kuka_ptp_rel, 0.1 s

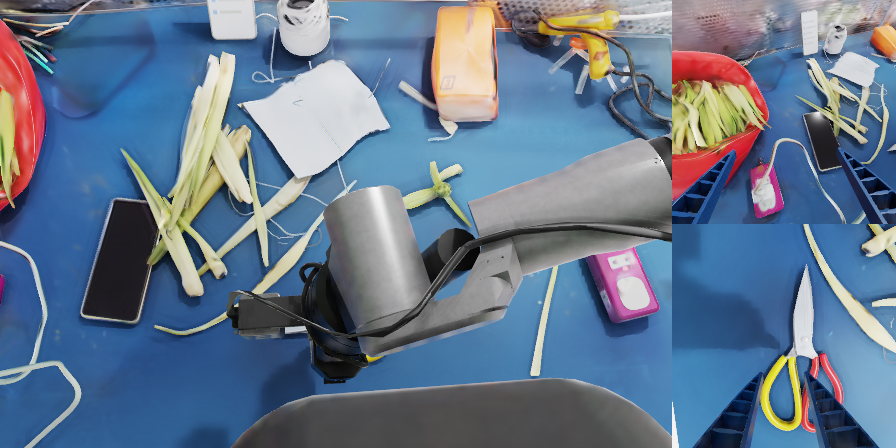R joints -92 -43 90 -119 103 -62 102, 261 5 58, 1 19 -98, 100 -1 1, 40. L joints 17 50 54 -122 -86 -78 -67, 334 413 245, 74 -31 -60, -37 -93 3, 101. Camera 134 3 779, 35 -3 -94, -7 -100 0

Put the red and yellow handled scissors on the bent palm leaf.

R: PTP_REL {A1 4.58, A2 -9.79, A3 0.75, A4 -7.02, A5 4.90, A6 6.86, A7 -2.00}
R: GRIP(41.1)
